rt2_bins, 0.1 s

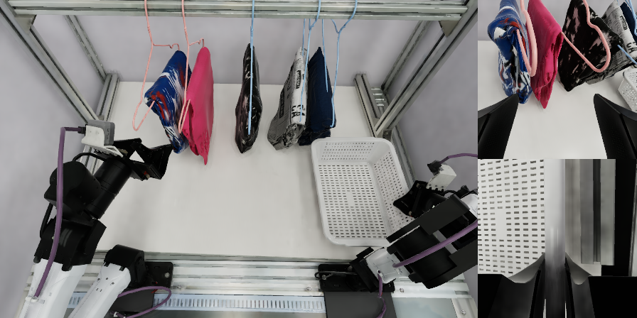R 202 -458 79, 69 20 -70, 0 -96 -28, 16. L 234 221 331, 93 -36 -3, -34 -91 25, 86. Camera -116 12 859, 51 1 -86, 1 -100 -1

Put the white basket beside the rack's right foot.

0 128 128 128 128 128 128 255 128 128 128 128 128 128 0
